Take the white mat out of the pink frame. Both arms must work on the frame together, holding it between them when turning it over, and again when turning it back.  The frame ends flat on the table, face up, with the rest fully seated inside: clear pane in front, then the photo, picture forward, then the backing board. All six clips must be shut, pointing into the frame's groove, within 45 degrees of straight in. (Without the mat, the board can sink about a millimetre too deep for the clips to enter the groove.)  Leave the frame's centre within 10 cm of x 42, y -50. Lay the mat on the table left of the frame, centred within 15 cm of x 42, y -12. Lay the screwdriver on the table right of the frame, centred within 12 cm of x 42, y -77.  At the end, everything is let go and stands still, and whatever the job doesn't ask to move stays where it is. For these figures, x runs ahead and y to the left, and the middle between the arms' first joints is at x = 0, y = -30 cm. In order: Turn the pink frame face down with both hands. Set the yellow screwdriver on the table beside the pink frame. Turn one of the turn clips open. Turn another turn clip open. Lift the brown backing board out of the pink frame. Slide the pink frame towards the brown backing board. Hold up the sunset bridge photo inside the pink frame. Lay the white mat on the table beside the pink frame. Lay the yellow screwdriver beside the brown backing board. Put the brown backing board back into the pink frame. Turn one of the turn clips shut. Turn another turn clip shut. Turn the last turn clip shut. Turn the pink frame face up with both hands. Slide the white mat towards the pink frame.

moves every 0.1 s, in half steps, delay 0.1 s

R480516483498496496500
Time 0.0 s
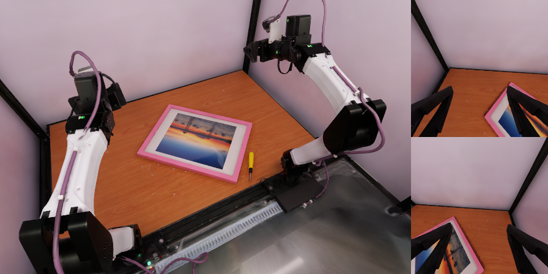C549 R548597448449534579585505553088 L419606388458535584589495546087

R459532468495492493500
R440544453494488492500
R457528461498492493500
R464524462498494493492
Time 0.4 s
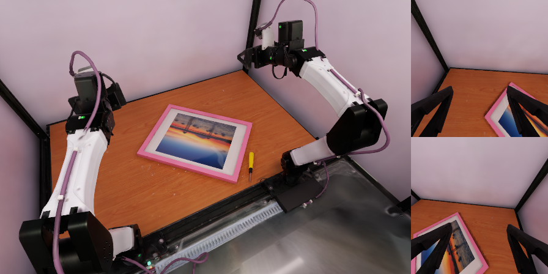C549 R541603443445538574581505558088 L419606388458535584589495546087

R461526462499496492492
R446538452498492490494
R460530464498494493500
R465528468497498495495
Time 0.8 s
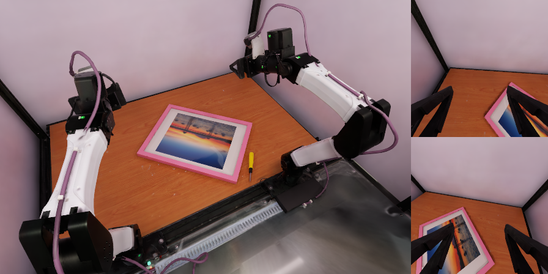C549 R533609436442542570577502563081 L419606388458535584589495546087

R465526468497498495495
R449536455495494493500
R461526465498496496500
R466526469498498496500
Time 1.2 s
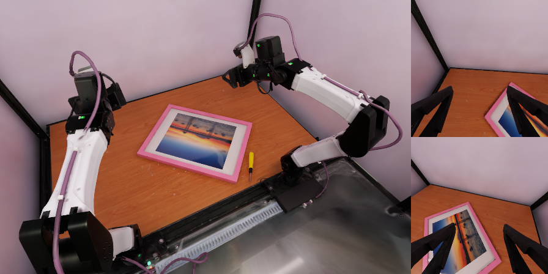C549 R525615430440547565574500568076 L419606388458535584589495546087

R463526469498500496500
R447532458497494495500
R458522470
R460528477498500496492
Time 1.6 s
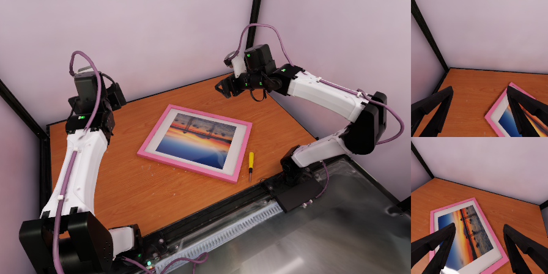C549 R518620423439551560570499572076 L419606388458535584589495546087

R455532476497500495492
R441538461497494495495
R454526474
R457526477498498499495
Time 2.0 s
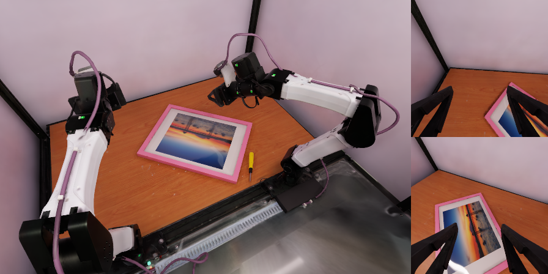C549 R511627416439557555565497576069 L419606388458535584589495546087

R452524476498500499495
R437532463497496497500
R451524472
R452522476498498499500
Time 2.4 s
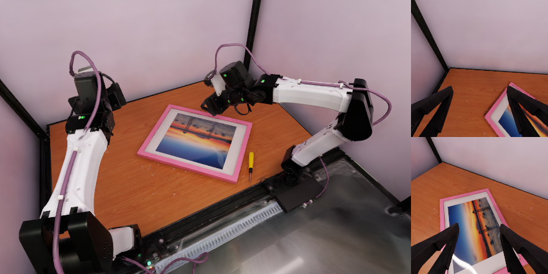C549 R504633410439562550561496579065 L419606388458535584589495546087

R450520476500498500500
R436528464498494499500
R447518473
R447512473499498504492
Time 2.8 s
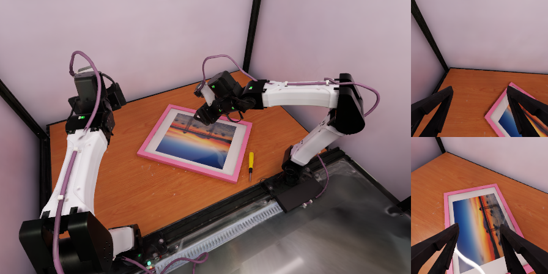C549 R497641404441567545557495582065 L419606388458535584589495546087

R441504474500498506492
R427512462499494504495
R438504474
R437498476499496507495
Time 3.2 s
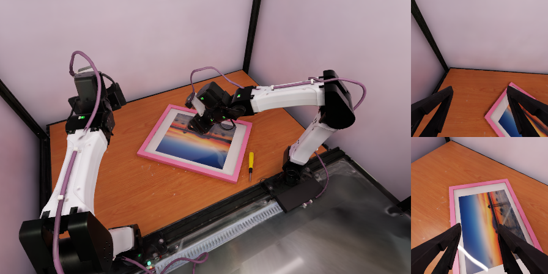C549 R490648398442571540552495585058 L419606388458535584589495546087

R432494475499498507495
R419502463498494506500
R432500469499496504500
R436504470499496504500
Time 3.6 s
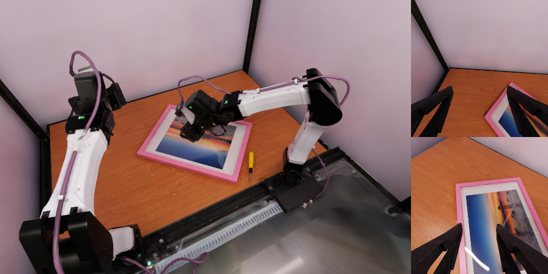C549 R482653392443574535548495588053 L419606388458535584589495546087

R435504469498496506500
R421510460496494505500
R436506467499496504500
R438514471497494503493
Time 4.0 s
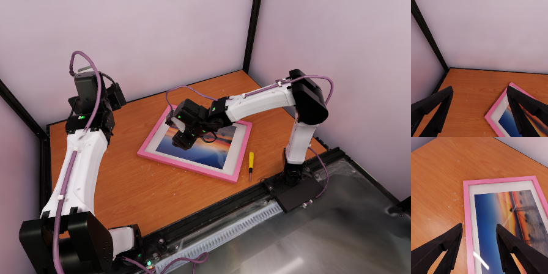C549 R475659386444577531544496590053 L419606388458535584589495546087

R440520475495492503493
R438518477495492503495
R444530479493488502500
R454530483493488502500
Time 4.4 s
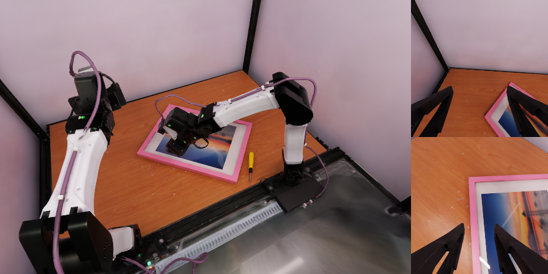C549 R469666383447580528541496591047 L419606388458535584589495546087

R458524488493488505500
R458518494496488505500
R462510499498490506500
R463502500499490507500
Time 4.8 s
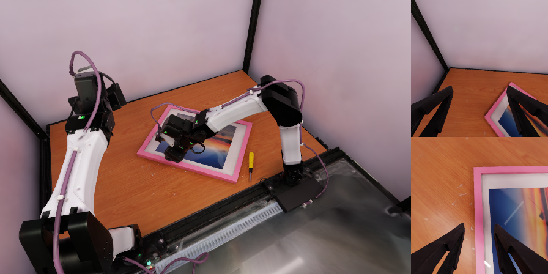C549 R467674381449583522537498593047 L419606388458535584589495546087

R467498501499492507500
R468496504499492507500
R468496507499494507500
R469498508499494507500
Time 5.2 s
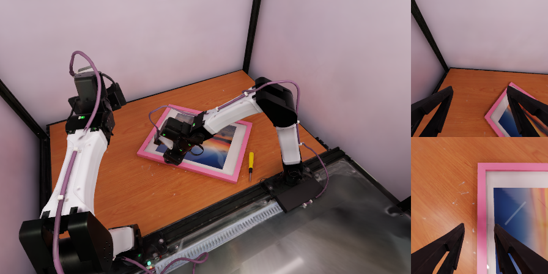C549 R466677380449584519533499594047 L419606388458535584589495546087

R471498507499494507500
R472492505501496508500
R472486505501496508500
R474482507501498508500
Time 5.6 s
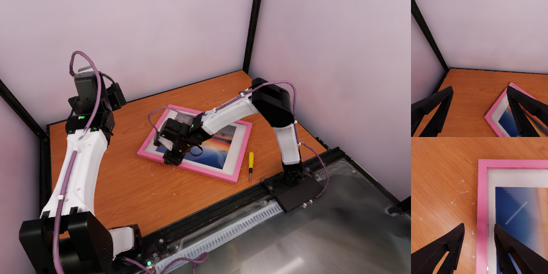C549 R465680380450585517532500595047 L419606388458535584589495546087

R475482505501498508500
R476482506501498508500
R476482506502498507500
R479484506502498507500
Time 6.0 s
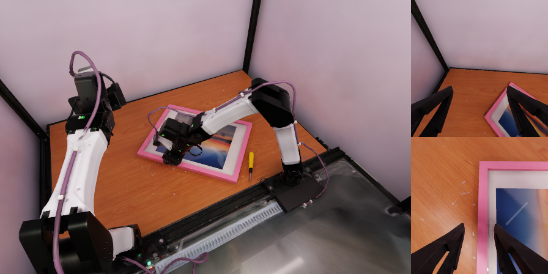C549 R464679380449584517532500595047 L419606388458535584589495546087

R486488504
R496496502
hold
hold
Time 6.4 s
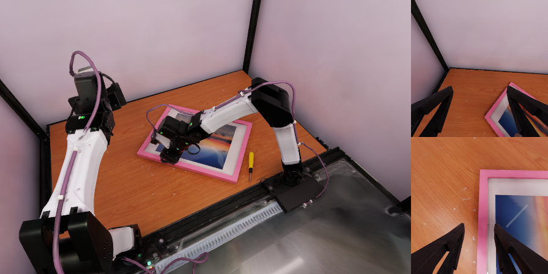C549 R462677381446583517531500595047 L419606388458535584589495546087

hold
R506516502
R509528505
R512538505
R519544503
R518544500
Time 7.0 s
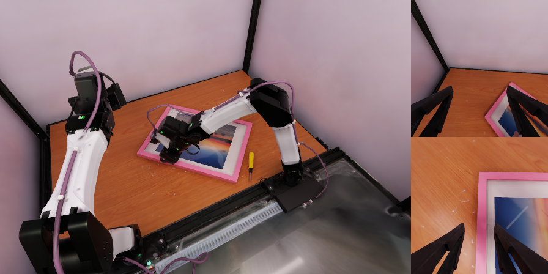C549 R461679382445581517531501595047 L419606388458535584589495546087

R517538499
R514534499
R515534497
R515536497
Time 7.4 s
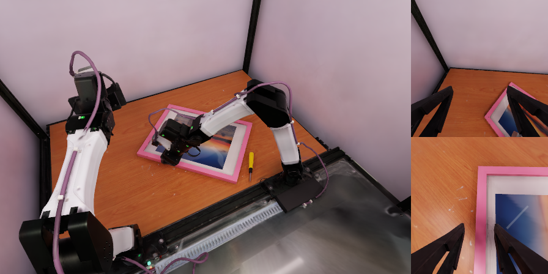C549 R462682382445581517531501595047 L419606388458535584589495546087

R515536497
R517532496
R518526497
R518520497
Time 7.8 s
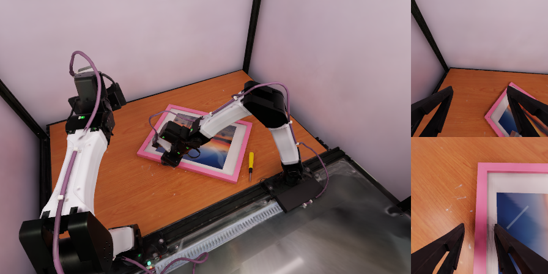C549 R461684382445581517531501595047 L419606388458535584589495546087

R518520497
R518520497
R518520497
R515516497
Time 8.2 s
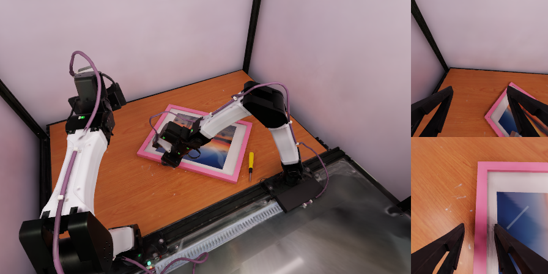C549 R462685382445581517531501595047 L419606388458535584589495546087

R511510499
R511514499
R513518497
R513518497
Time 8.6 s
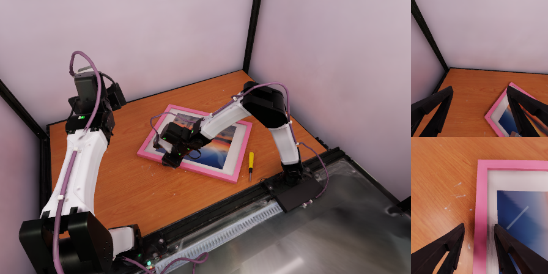C549 R462685382444581517531501595047 L419606388458535584589495546087

R513518497498500493500
R515518497498500493500
R515518497498500493500
R514518499498500493500
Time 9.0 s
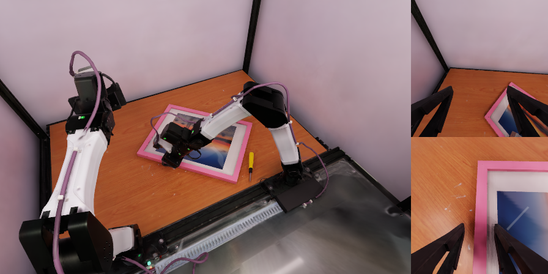C549 R462685382443580518531501595047 L419606388458535584589495546087

R515518497499502492500
R515518497499502492500
R515518497499502492500
R515518497498500490500
R515518497498500490500
R515518497499500492500
R515518497499500492500
R513516497498500493500
R513514497498500493500
R511514499498500493500
R511514499498500493460
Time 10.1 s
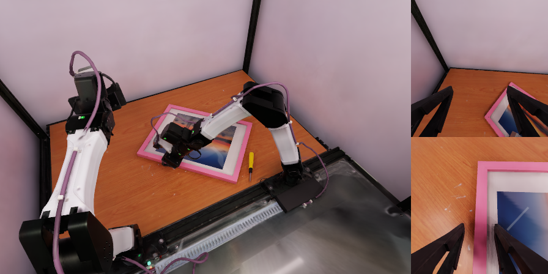C549 R462685382443580518531501595047 L419606388458535584589495546087

R511514496498500493460
R509514492497498495469
R509514492497500495481
R509514495498500493481
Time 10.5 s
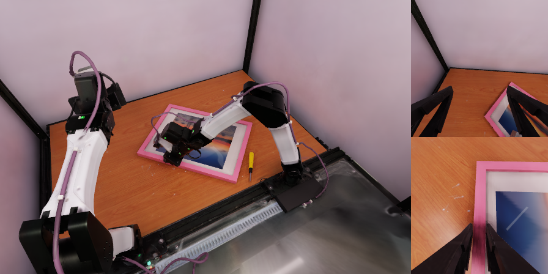C549 R462685383443580519531500595020 L419606388458535584589495546087

R509514495498500493481
R509514495498500493490
R509514495497500495490
R509514495497500495490
R509514495497500495490
R511514493498500493490
R511514493498500493490
R511514493497500495490
R509514495497500495490
R509490502490502497490 L512508505504504485500
R506466508483504499490 L525516508510508472500
R504440517475508502490 L535522511514512462493
R502412528468512507490 L541522513517514454493
R497406529470514511490 L534504513519512461495
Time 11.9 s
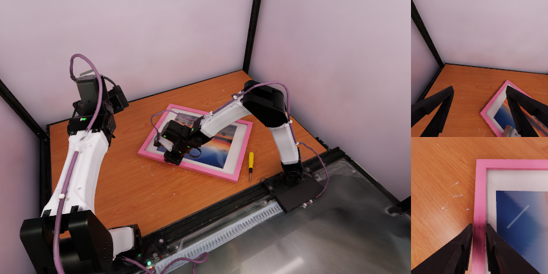C549 R463685384446583516531502595020 L422610389464538585588485544083

R485382534468518520490 L534492513521510463495
R466356534467520530490 L532488511524510462500
R452358523472518537490 L522484508520506473500
R447366513481514539490 L515480504517506480500
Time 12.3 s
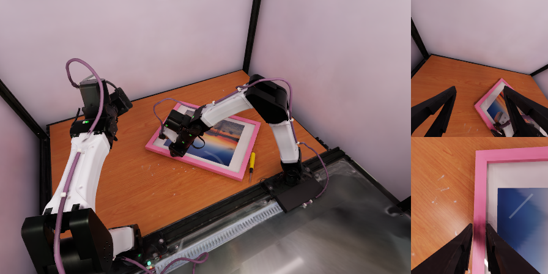C549 R469683390454588509538510592020 L426614391474540588586468540077

R447366513482514540490 L513478506517504483500
R444350523478518542490 L519482508521506475500
R441350524480518543490 L516482506518506479500
R444360521484516544490 L512480505516504484500
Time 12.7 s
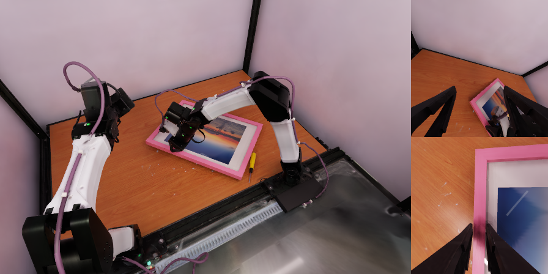C549 R469679392454588505542517589020 L429615391479539590583459537077

R447350526483518546490 L515478504517506480500
R446360517487514544490 L510478503516504484500
R445362516488512542490 L509480502513504487500
R446358520487514544490 L510480503514504486500
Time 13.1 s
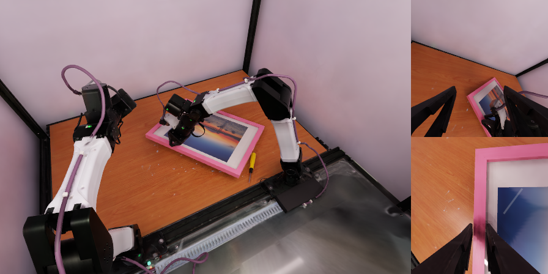C549 R469675395452587503546523586020 L431616392484538591581452534077

R446364515491512542490 L506476502515502489493
R447368513491510542490 L504478501512502492493
R448352527486516545490 L512482505517504483495
R450354526488514545490 L510480503516504484500
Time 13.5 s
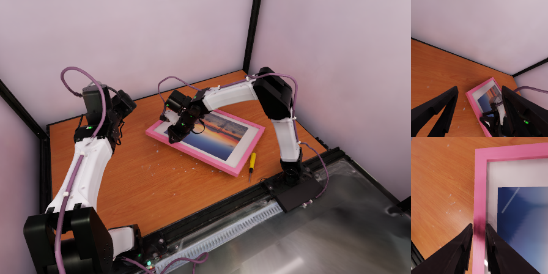C549 R468672397450587501548526584020 L432617392486537592579448533070

R449358523490514543490 L509480502513504487500
R452346533487518547490 L513478506517506480500
R449352523488514545490 L512476505516506484500
R449356520491512545490 L507478504516504487500
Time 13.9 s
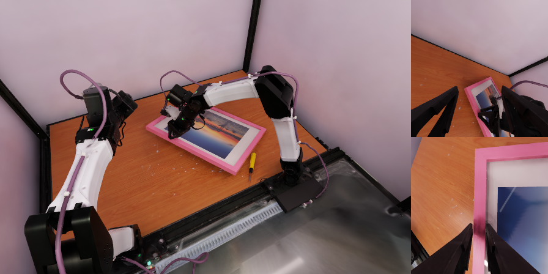C549 R468669400448586500551531580020 L433618393490536593575442530070

R454358521492512543490 L507478504515504489500
R453364513494510542490 L506476502513502490500
R453342531487516547490 L515482504517506480500
R456348528490516546490 L512480505516504484500
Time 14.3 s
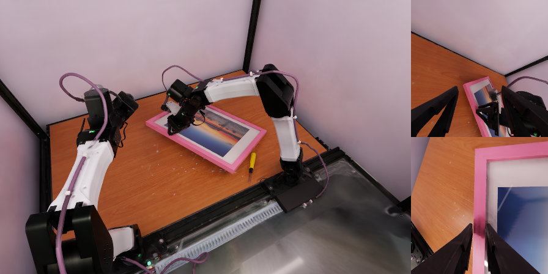C549 R467666402446584499554535577020 L435618393493534594572437528070

R455356525494512545490 L510480503514504486500
R459346533491516548490 L515480504517506480500
R455350525493512546490 L513478506517506483500
R457352524494512545490 L510480503513506487500
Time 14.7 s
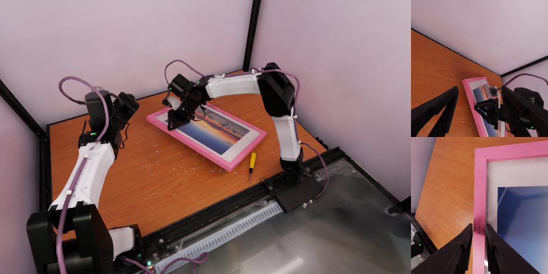C549 R467662405444583498557541572020 L436620394497532595568431526070

R457362516498508543490 L506474502512504492500
R458364512498508543490 L506474502514504493500
R459344531491514548490 L515482507517506480492
R459344531491514548490 L513484506515506482492
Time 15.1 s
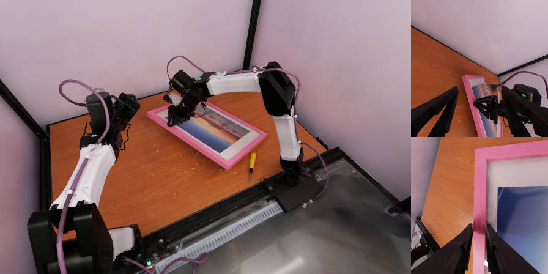C549 R467660407442581497558544569020 L438620394500531595565428523068

R458348528494514547490 L512482505513504485495
R461342538493516549490 L518482507517506480500
R460350526495512546490 L515482507514506483500
R459352523495510546490 L513486506513506487500
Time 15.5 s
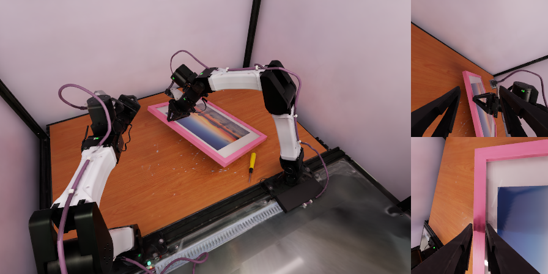C549 R467656411438579497560549563020 L439621395503527596559422521062

R462358520500510544490 L512480507512506489500
R463346534496514549490 L522488511515510479500
R463348532497514547490 L521492510514508480500
R463350529497512547490 L518494507510508485500
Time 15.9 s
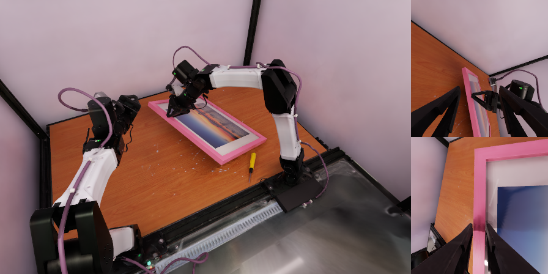C549 R466653414436576497561554558020 L440621395506524597554417517062

R465342539494516550490 L524492509514508478500
R463348529497512547490 L519484508515508482500
R463352526498510546490 L515488507512508486500
R463360519502508544490 L515486507511506491500
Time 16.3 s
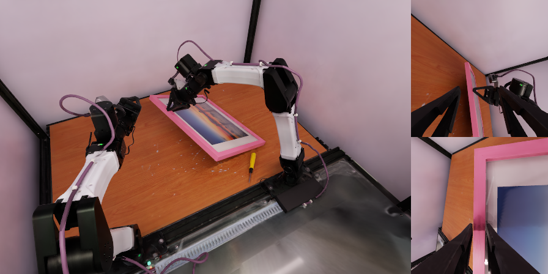C549 R466649418432573498563559551020 L442623396508521597547413515062

R466350534499514548490 L524488509514510480493
R466354531500512547490 L522490508513508482493
R464356530501510545490 L520494507510508485495
R467344543499516551490 L529492509515512479500
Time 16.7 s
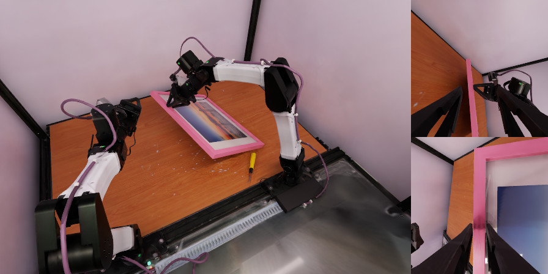C549 R466646421430571499563563546020 L443624396511518598541409512056

R465350536501512548490 L526486509515510482500
R464356530503510547490 L523488506513510485500
R466364521507506542490 L517482504511508491500
R466356537504512548490 L526482506515510482500
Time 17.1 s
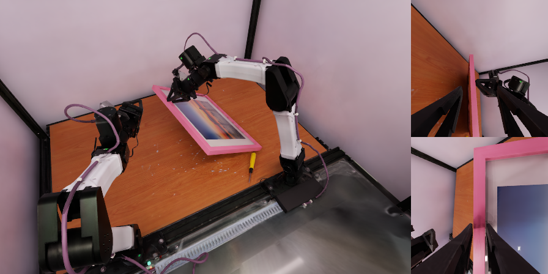C549 R467642424427568501563567539020 L445625397514515598534406509055

R466358534504512548490 L525488505514510483500
R466360531505510546490 L522492505512508486500
R467350545503516552490 L528492508515510479500
R468354538504512551490 L526482506515510482492
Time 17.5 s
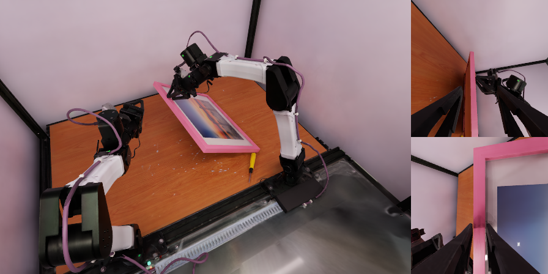C549 R466641427425566503563570535020 L446626398516511598528404506055

R469356534506510549490 L525486505512510486492
R470352542504514551490 L529486506515512479495
R469356534507510548490 L525480505515510482500
R470360527508508546490 L523486504513510485500
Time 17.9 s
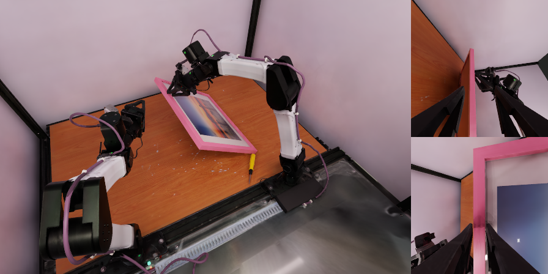C549 R467638431422563506562574527010 L448627399519506598520402502048

R465360520515502544500 L516482500509506492500
R470358532517506545500 L525480505517510483500
R473354548514512548500 L536488510520512470500
R500500500500500500500 L500500500500500500500
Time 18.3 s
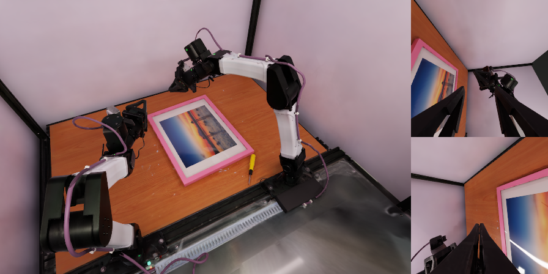C549 R466635433419559506559579520000 L450627399521502598513401499048

R500500500500500500500 L500500500500500500500
R498502493 L491480495503498505500
R492474504509498508500 L497476500507500504500
R484444510516498516500 L496482502506500502500
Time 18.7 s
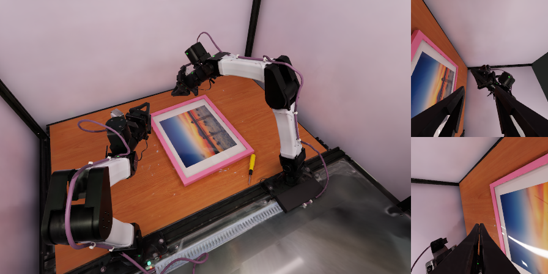C549 R468642433423564504564576512000 L452630399523503597510400501048

R481434510519498518500 L496480502506500502500
R481432513519498518500 L496480502506500502500
R481432513519498518500 L496480502506500502500
R471444504528498510514 L473474485506500502500
R459454497536496501509 L452466467506500502500
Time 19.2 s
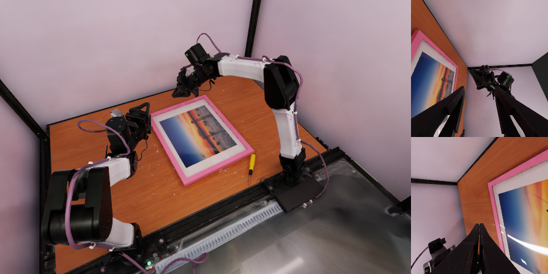C549 R469643433424565503565575512001 L451630399522503597510400501048

R454462490538496495508 L442464457506500502500
R452476483539496491505 L444470448
R459502487537498481507 L451488443496508502500
R468522491532502477505 L456506447492510501500
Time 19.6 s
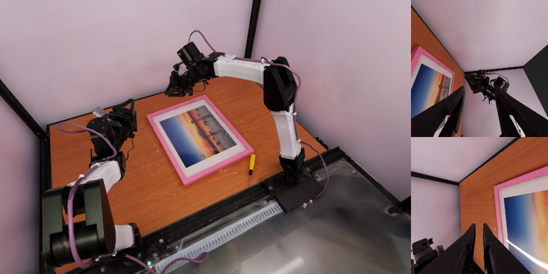C549 R463639429425566511566571525013 L440621394518497598511401495048

R467526493532502475509 L456508447490510499500
R468526491533502473509 L460508445491512498500
R470520493532502475506 L462510449491512498500
R465524489536502473509 L483512465491512498500
